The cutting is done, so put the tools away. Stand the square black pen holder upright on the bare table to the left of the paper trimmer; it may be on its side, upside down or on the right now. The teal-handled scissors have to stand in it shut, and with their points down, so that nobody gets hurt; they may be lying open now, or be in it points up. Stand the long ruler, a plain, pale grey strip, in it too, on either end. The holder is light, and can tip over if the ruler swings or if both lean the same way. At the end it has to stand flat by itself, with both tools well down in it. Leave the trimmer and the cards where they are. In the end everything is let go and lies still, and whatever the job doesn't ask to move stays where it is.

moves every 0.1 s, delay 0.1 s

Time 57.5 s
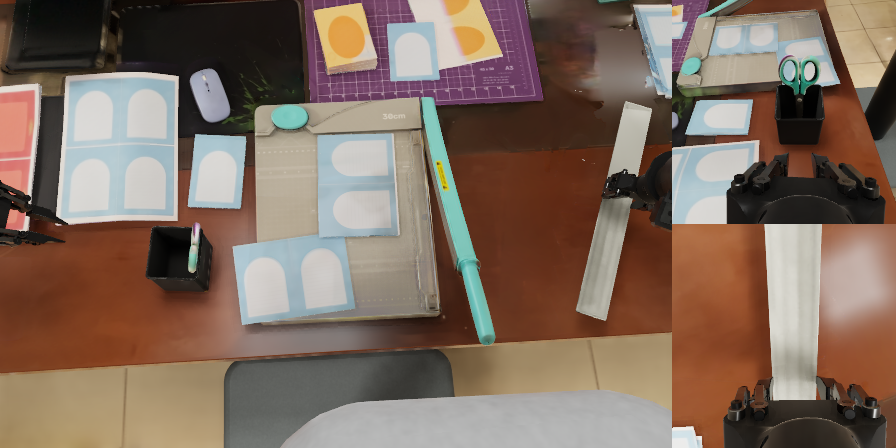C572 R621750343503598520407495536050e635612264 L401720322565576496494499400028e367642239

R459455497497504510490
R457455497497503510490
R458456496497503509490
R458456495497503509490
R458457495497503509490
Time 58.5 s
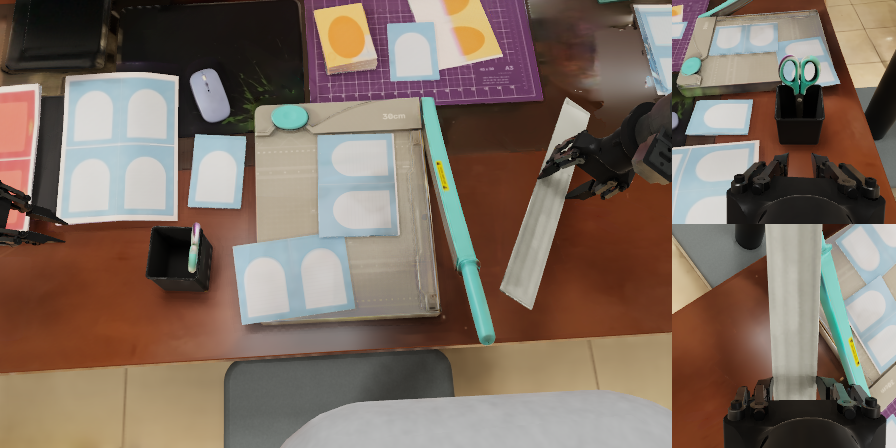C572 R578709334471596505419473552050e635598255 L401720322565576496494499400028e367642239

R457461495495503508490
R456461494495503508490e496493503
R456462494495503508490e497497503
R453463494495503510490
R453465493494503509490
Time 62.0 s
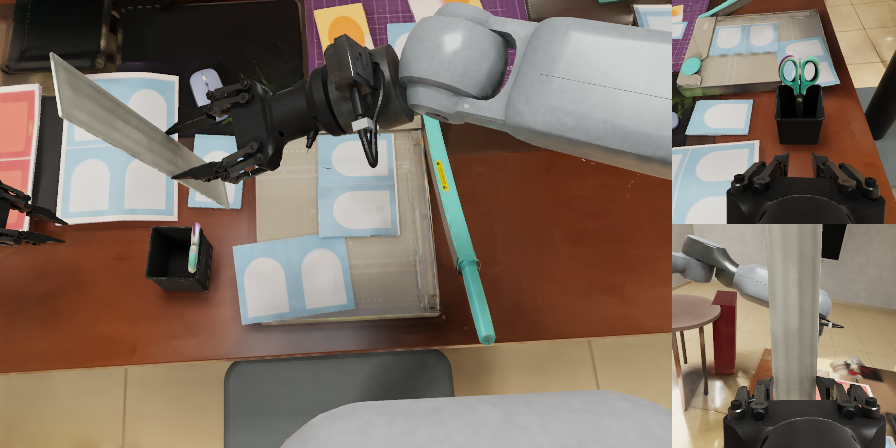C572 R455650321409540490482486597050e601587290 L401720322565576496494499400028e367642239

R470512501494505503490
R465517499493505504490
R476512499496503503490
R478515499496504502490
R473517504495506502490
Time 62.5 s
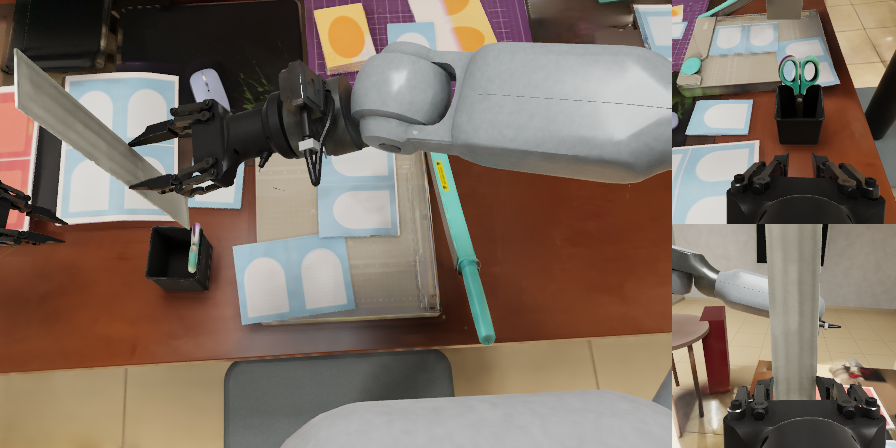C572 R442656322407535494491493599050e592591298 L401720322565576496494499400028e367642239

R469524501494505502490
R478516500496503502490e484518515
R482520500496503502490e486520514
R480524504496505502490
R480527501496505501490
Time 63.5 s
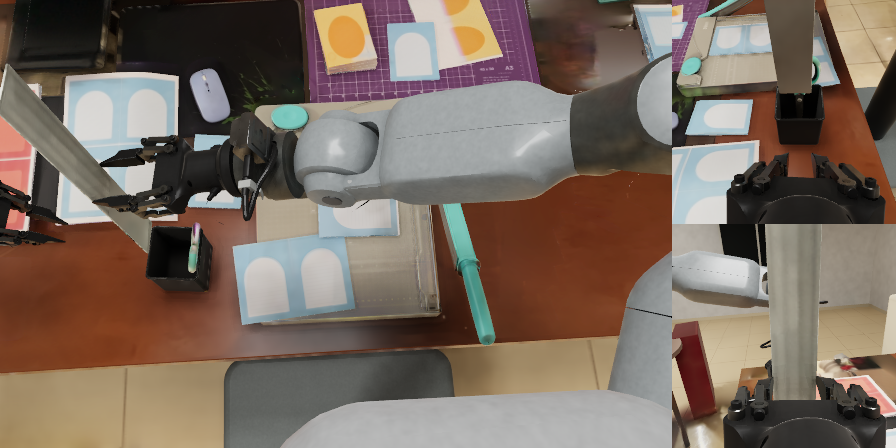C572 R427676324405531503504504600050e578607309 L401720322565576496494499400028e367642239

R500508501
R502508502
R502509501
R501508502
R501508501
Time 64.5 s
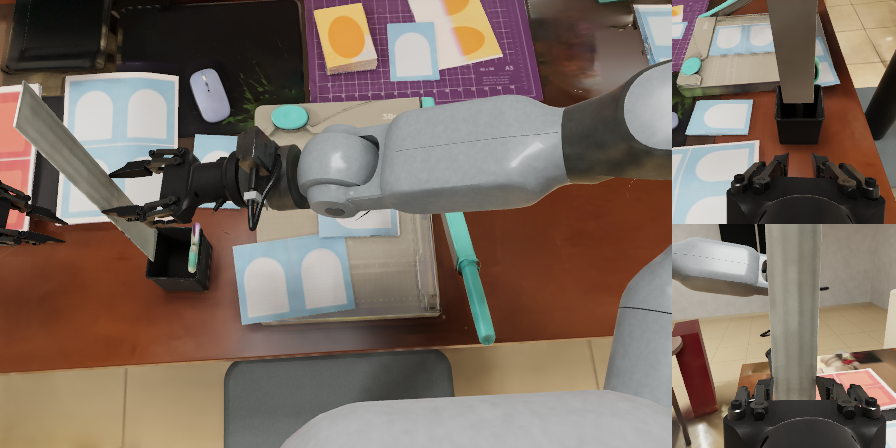C572 R427682323405530503504505600050e579614310 L401720322565576496494499400028e367642239

R500499502
hold
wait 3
R500515499
R500530498
R501537496
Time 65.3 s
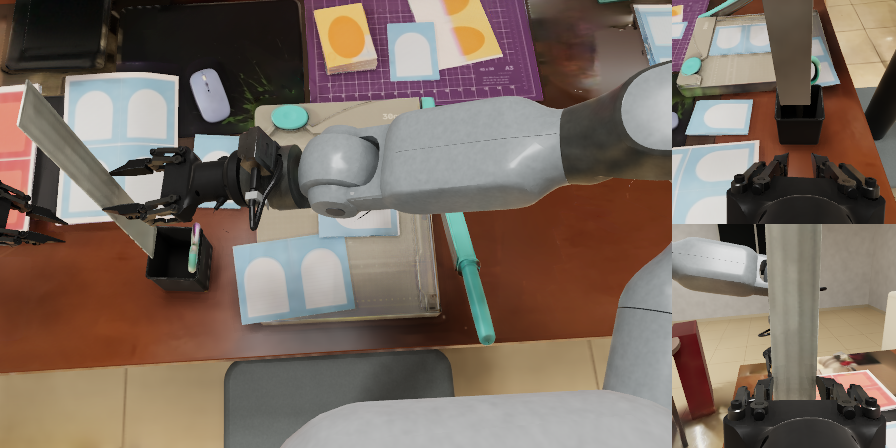C572 R427685324405530504505504600050e579616311 L401720322565576496494499400028e367642239

R499537496
R497535497e495530504
R497533496e496530503
R498523497
R497518498
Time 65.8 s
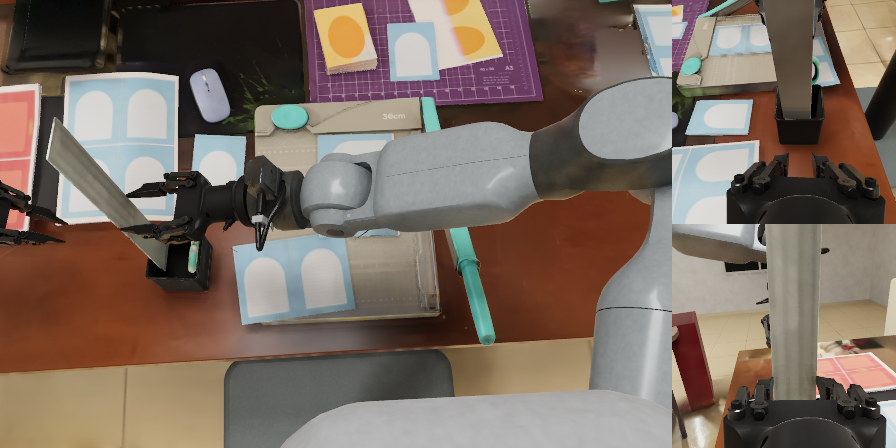C572 R427702323405530503505505600050e576628312 L401720322565576496494499400028e367642239

R496516498
R496516497
R497512497e500517499
R498510498e503517499
R498506500
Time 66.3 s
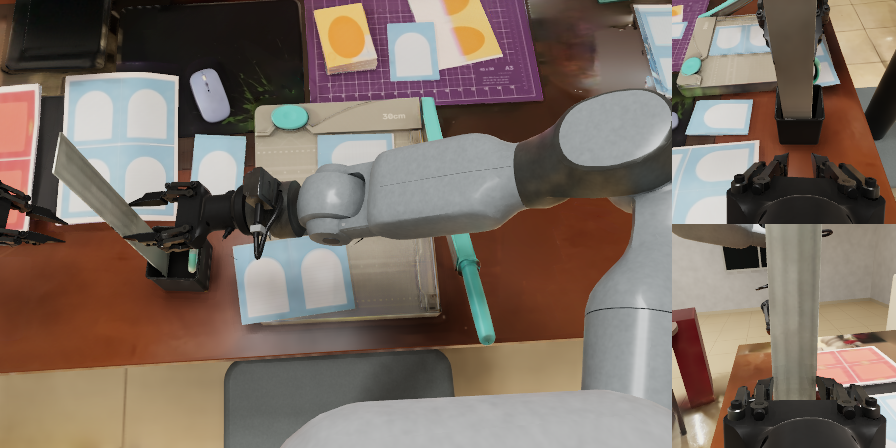C572 R426708323405530503505504600050e574633313 L401720322565576496494499400028e367642239

R498506500
R496506499
R495506498
R496505498e501512499
R498503498e503510498
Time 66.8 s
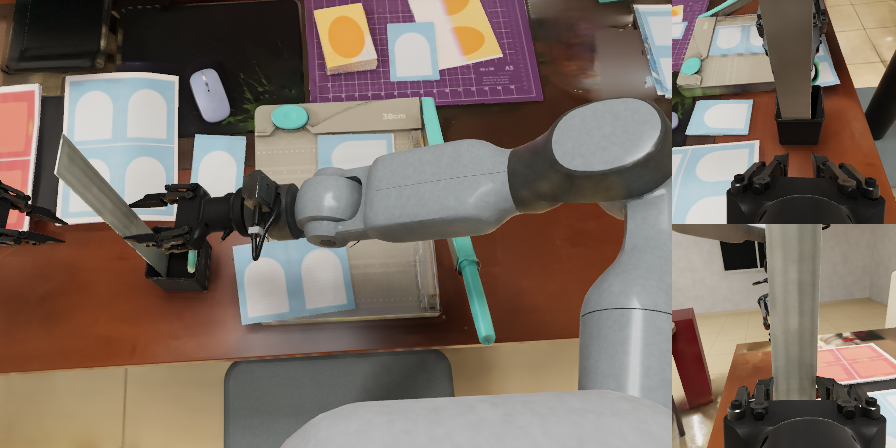C572 R424711323405530503505505600050e574637312 L401720322565576496494499400028e367642239

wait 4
R500501499
R500503499
R500504499
R500505500
R499505499e503511498
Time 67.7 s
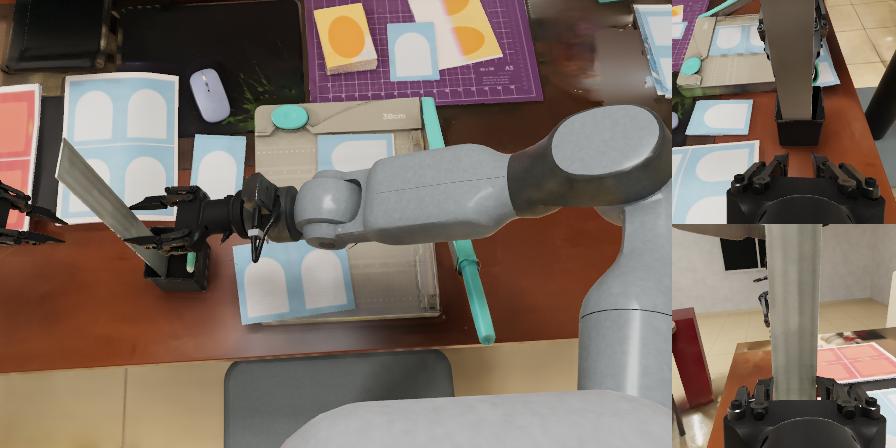C572 R424713323405530503505505600050e574640312 L401720322565576496494499400028e367642239

R499505499e503512497
R500505500
R500505501
R500504500
R500504500
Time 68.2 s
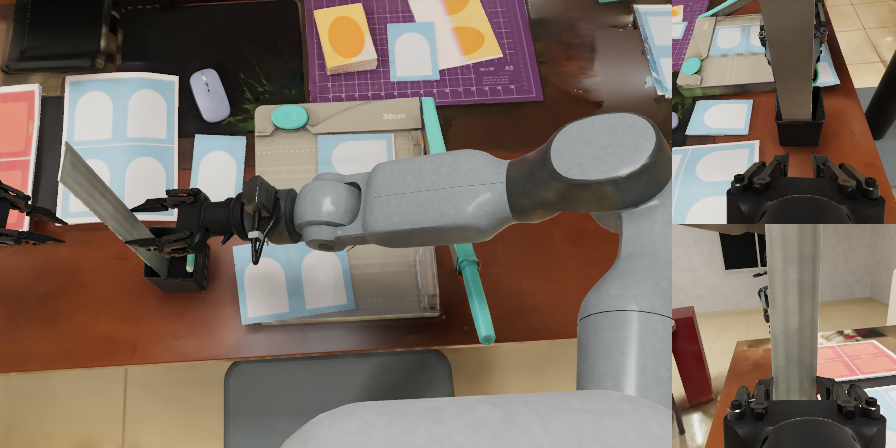C572 R424715323405530503505505600050e575644311 L401720322565576496494499400028e367642239

R500505499
R500506499e503511497
R499506498e504512497
R500500500
R500500500500500500490
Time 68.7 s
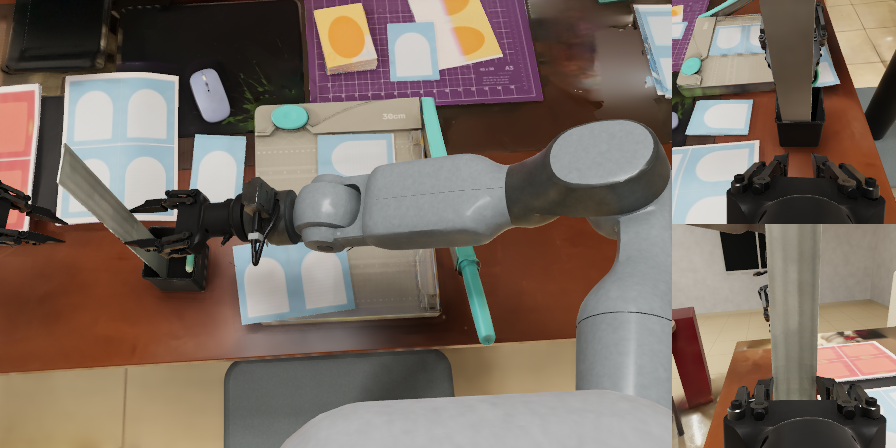C572 R424716323404529503505504600050e575646311 L401720322565576496494499400028e367642239

hold
hold
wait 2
R500501500500500500536
R500501500500500500536
R500501500500500500531
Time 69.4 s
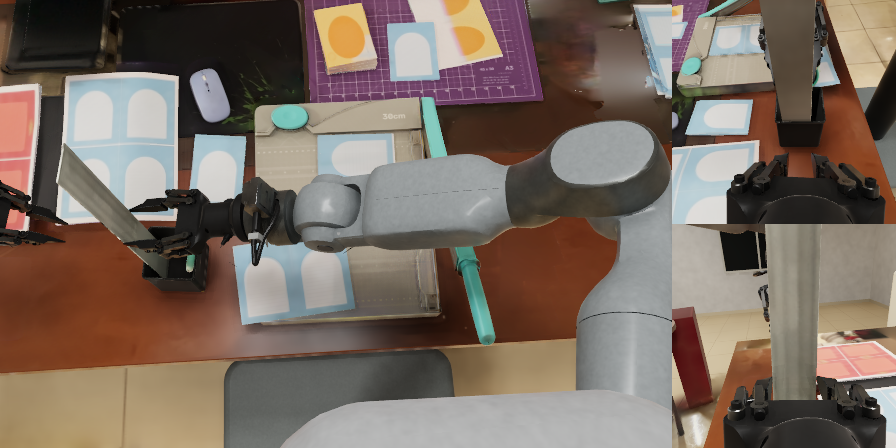C572 R424716323404529503505504600062e576647311 L401720322565576496494499400028e367642239

R500500500500500500513
hold
hold
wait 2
R512496499
R524493499
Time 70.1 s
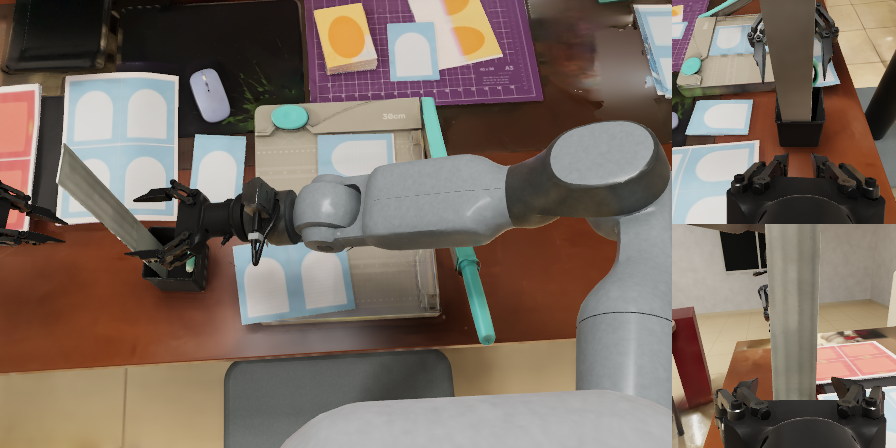C572 R424716323404529503505504600084e577646310 L401720322565576496494499400028e367642239

R533488500
R535484501
R533483501
R522489501
R518492501
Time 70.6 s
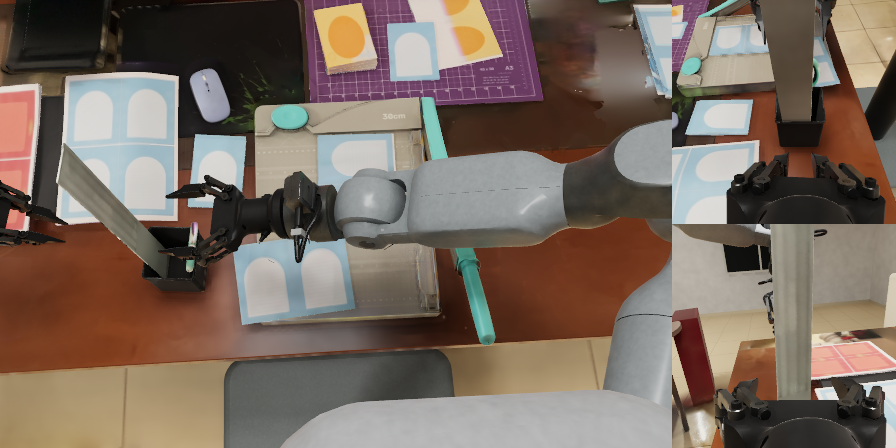C572 R438710322404529503505504600084e589640308 L401720322565576496494499400028e367642239

R517492499
R517492500
R514493500
R511494500
R509495500
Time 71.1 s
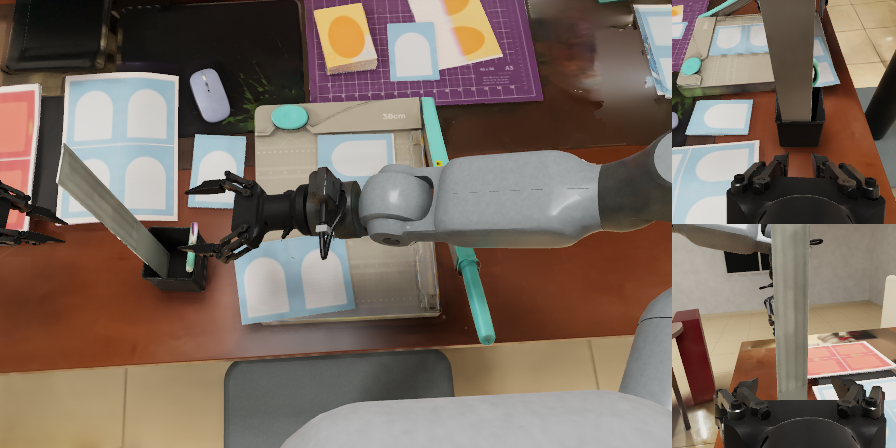C572 R445706322404529503505504600084e596637305 L401720322565576496494499400028e367642239

R508496499
R507497499
R507497499
R507496499
R505497499
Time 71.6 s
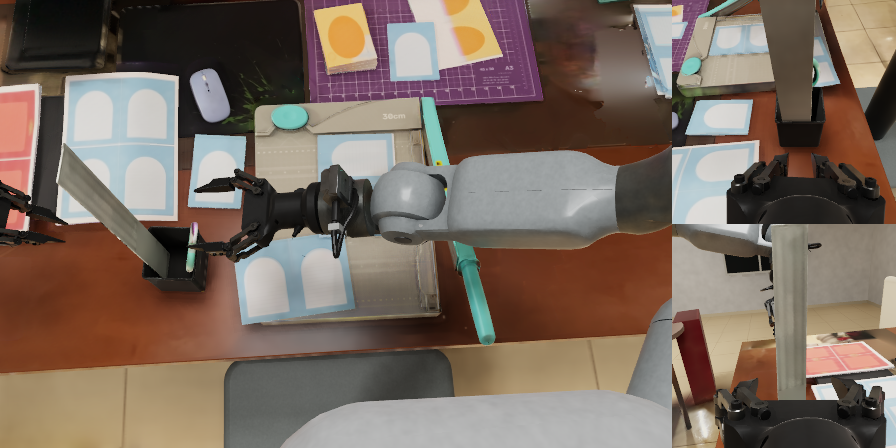C572 R449704322404529503505504600084e600636304 L401720322565576496494499400028e367642239

R502499500
hold
hold
hold
hold
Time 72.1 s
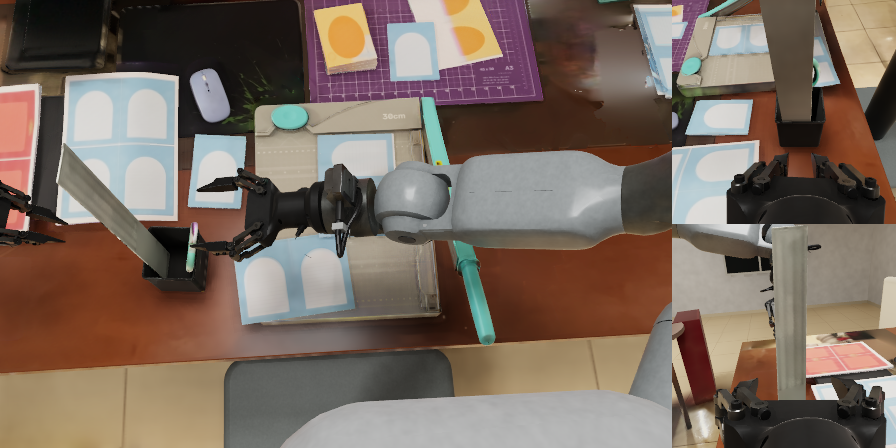C572 R450704322404529503505504600084e601635303 L401720322565576496494499400028e367642239

hold
hold
hold
hold
hold
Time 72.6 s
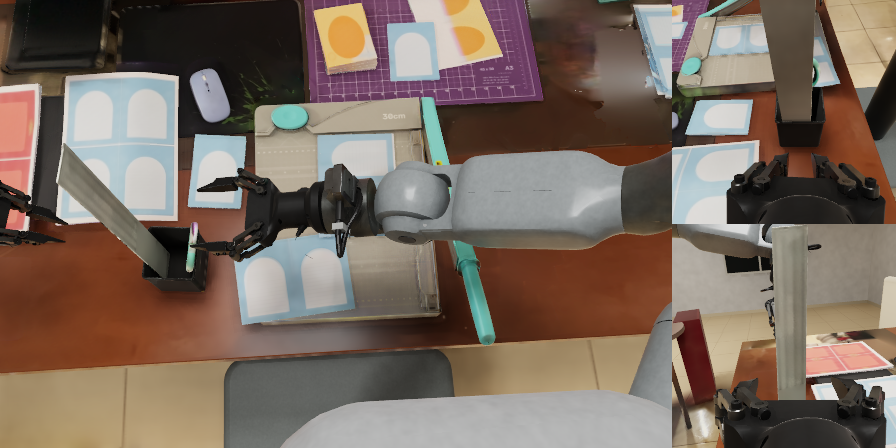C572 R450704322404529503505504600084e601635303 L401720322565576496494499400028e367642239

hold
hold
hold
hold
hold
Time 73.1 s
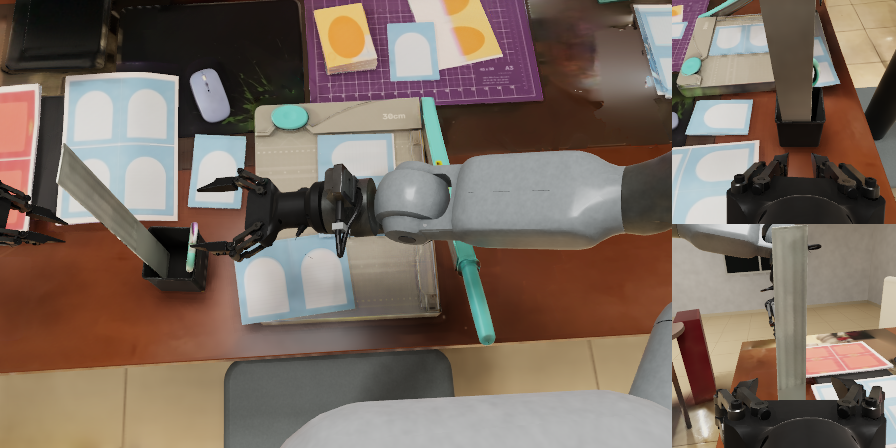C572 R450704322404529503505504600084e601635303 L401720322565576496494499400028e367642239

done
